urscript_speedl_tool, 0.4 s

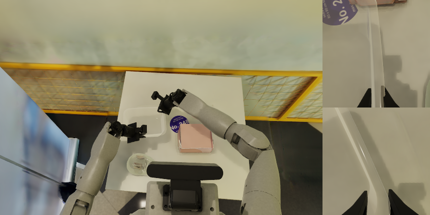R -29 1274 657, -52 84 11, 37 11 92, 23. L -119 1275 492, 64 76 10, 3 10 -99, 11. Camera 1391, -1 89 46, 100 2 0

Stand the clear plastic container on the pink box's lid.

speedl(in_tool([0.008, -0.005, -0.036, 0.00, 0.00, 0.00]), a=5) # right
rq_move(255) # right
speedl(in_tool([0.031, 0.001, -0.016, 0.00, 0.00, 0.00]), a=5) # left
rq_move(255) # left
